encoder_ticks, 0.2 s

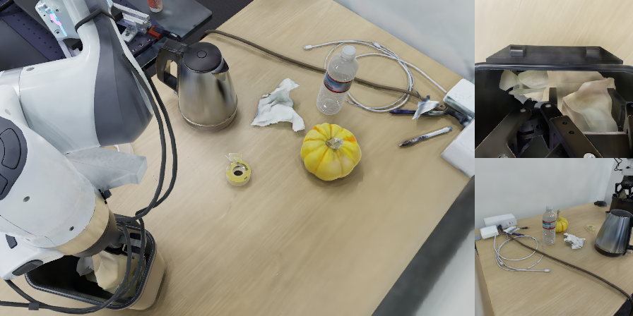R joints -25 33 -7 -94 6 125 26, 588 -344 153, -2 3 -100, 87 49 0, 53. Camera 825 -312 743, -30 34 -89, 75 66 0
1766,2420,1971,982,2114,3474,2347,53

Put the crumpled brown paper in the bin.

1770,2445,1968,1000,2105,3492,2350,15
